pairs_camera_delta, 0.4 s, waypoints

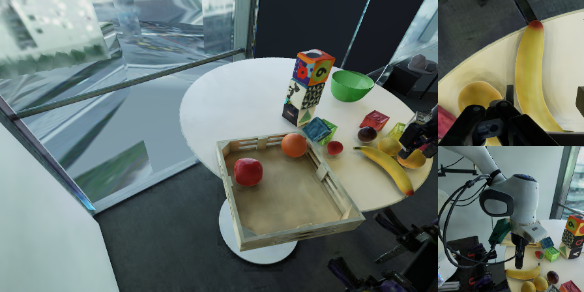R 493 21 533, -1 70 71, -100 5 -7, 62. Camera 498, 0 -70 -72

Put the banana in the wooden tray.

position x=+9 y=+62 z=+62 rotation rx=+0.4 ry=+1.4 rz=+1.4 grip=+1
